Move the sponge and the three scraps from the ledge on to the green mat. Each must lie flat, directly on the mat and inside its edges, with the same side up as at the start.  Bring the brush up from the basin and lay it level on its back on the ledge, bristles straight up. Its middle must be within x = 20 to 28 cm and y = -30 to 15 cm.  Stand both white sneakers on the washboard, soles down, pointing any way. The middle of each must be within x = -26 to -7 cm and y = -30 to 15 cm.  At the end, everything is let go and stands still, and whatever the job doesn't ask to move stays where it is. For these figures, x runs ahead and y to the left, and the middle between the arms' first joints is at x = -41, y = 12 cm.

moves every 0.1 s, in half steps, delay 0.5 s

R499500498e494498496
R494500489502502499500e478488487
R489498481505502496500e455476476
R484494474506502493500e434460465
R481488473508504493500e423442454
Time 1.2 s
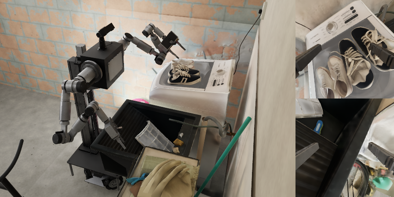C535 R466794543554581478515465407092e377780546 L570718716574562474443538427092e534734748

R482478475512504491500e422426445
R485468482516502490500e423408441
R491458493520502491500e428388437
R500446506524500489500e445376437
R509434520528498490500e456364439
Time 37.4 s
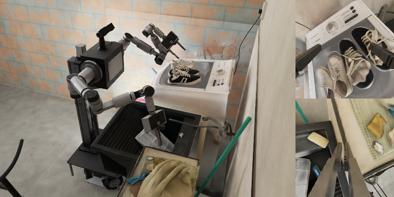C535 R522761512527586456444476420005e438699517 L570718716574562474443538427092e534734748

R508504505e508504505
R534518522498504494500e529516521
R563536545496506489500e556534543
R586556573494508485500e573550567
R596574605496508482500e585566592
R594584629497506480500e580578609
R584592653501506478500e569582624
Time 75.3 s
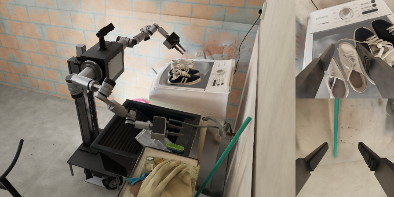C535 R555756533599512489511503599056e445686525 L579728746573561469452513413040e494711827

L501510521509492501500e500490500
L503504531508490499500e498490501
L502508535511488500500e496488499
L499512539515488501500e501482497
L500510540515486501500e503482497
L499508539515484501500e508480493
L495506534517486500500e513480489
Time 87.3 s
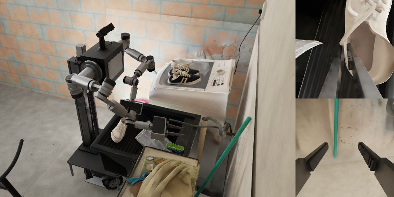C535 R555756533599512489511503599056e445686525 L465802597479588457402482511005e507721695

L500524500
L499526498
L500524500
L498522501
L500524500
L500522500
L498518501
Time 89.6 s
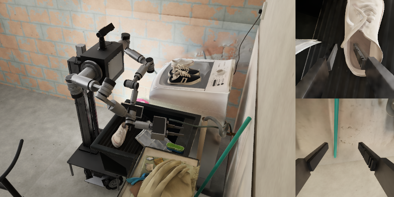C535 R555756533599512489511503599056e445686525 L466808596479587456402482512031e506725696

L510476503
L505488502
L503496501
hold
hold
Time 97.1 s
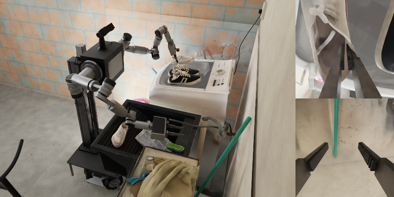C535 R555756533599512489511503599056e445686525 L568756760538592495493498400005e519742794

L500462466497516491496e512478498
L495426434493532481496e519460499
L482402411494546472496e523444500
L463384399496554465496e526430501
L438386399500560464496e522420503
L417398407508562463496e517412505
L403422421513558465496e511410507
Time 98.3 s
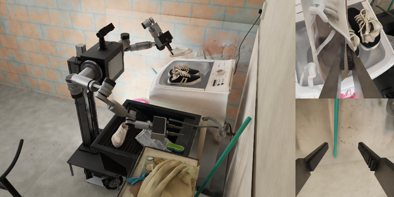C535 R555756533599512489511503599056e445686525 L549721726555574462433513427005e526718795

L489502500505504496496e498488501
hold
hold
hold
hold
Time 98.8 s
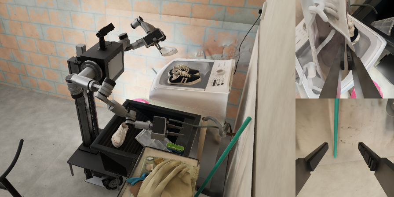C535 R555756533599512489511503599056e445686525 L532719720555571456419534453005e526703797

L496506489501504504496e504500494
L483522459507516514496e514500474
L464544424517530528496e526498448
L444564395523542540496e535498421
L425580372527550550496e539506396
L410596358526552554496e536516376
L400608356524550555496e528526366
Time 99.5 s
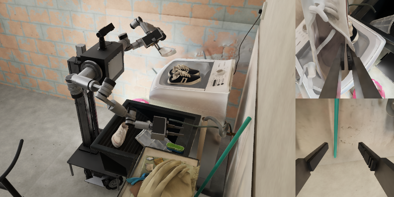C535 R555756533599512489511503599056e445686525 L530720718552573456416534457005e526702794

L393622358521544552496e514536358
L390632362517538547496e501544353
L397636376516532539496e486546358
L401638392513526529496e474546365
L416628409508520521496e465542387
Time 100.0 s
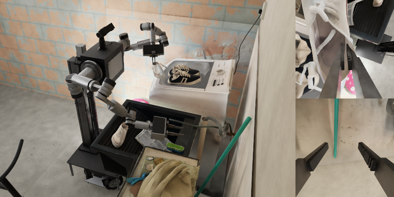C535 R555756533599512489511503599056e445686525 L512740686499593463400499501005e534704770

L429614434507516512496e464538409
L451586452504510505496e469528433
L466550472501508502496e479516461
L486516492e493506488
hold
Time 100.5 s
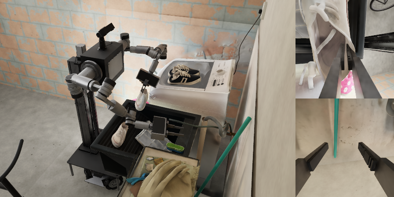C535 R555756533599512489511503599056e445686525 L484780650455588485413460530005e532715733

hold
hold
hold
L500512500
L500524500
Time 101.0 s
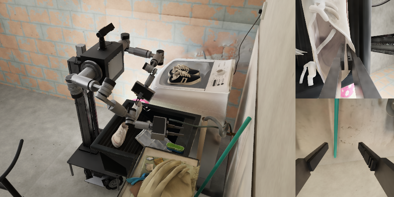C535 R555756533599512489511503599056e445686525 L477792643452587489416458534005e527720720

L500528500
L500528500
L498528501
L498528501
L500528500
L500528500
L498528501
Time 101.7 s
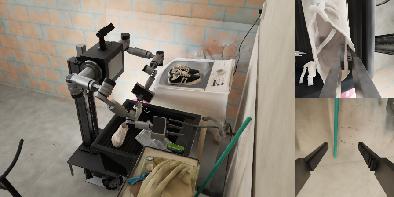C535 R555756533599512489511503599056e445686525 L477797643452587489416458534005e527723720

L500528500
L500520500
L498514501
L500516500
L500512500500500500528
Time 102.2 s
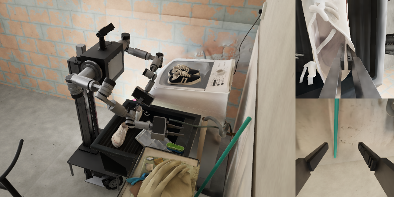C535 R555756533599512489511503599056e445686525 L477804643452587489416458534005e526727720

L500502500500500500528
L500500500500500500519
L498500501500500500506
hold
hold
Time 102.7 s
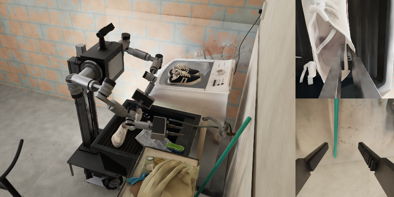C535 R555756533599512489511503599056e445686525 L477808643452587489416458534009e525729720

hold
L506490500
L512478498
L513474500
L509482501
L508480499
L511476500
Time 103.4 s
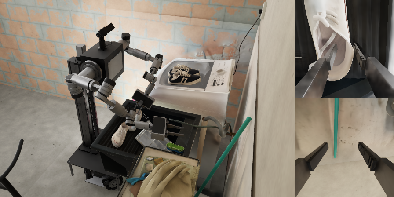C535 R555756533599512489511503599056e445686525 L477808643452587489416458534031e525729720

L511474500
L508480499
L504480499500500500522
L503476501500500500522
L501478502500500500512
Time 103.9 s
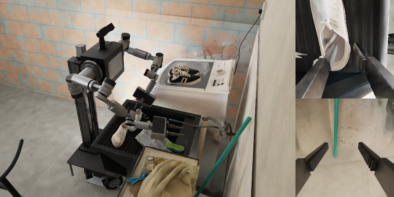C535 R555756533599512489511503599056e445686525 L479802643452587489416458535031e526726720

L500476500500500500520
L500472500500500500519
L500476500500500500510
L500478500500500500520
L500474500500500500520
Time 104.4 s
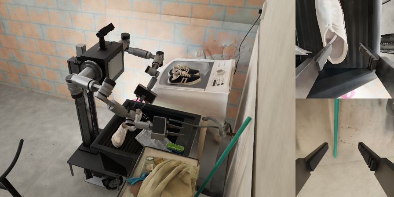C535 R555756533599512489511503599056e445686525 L481797643452587489416458534053e527723720

L500476500500500500510
L500488500
hold
hold
hold
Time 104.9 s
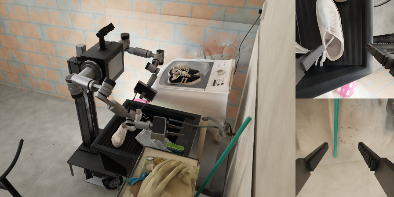C535 R555756533599512489511503599056e445686525 L481790642452587489416458534086e527719721

hold
hold
hold
hold
hold
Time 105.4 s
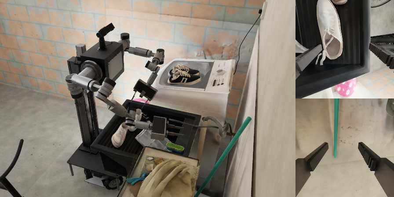C535 R555756533599512489511503599056e445686525 L481788642452587488416458534091e528718721

hold
hold
hold
hold
hold
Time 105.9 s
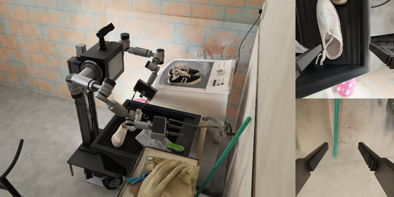C535 R555756533599512489511503599056e445686525 L481788642452587488416458534091e528718721

done
